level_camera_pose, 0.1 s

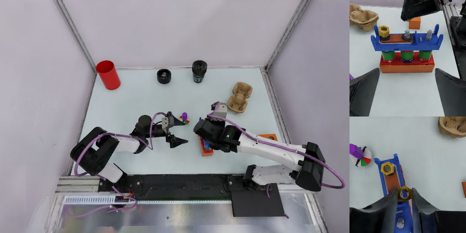R 163 790 410, 11 54 84, 99 -3 -11, 22. L 29 817 394, 99 4 11, 11 -1 -99, 87. Camera 969, -1 86 51, 100 2 0
R541697352511554584599497489022 L507704348599504511511499401087

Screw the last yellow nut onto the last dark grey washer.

R536696352503553585600500496008 L507704348599504511511499401088
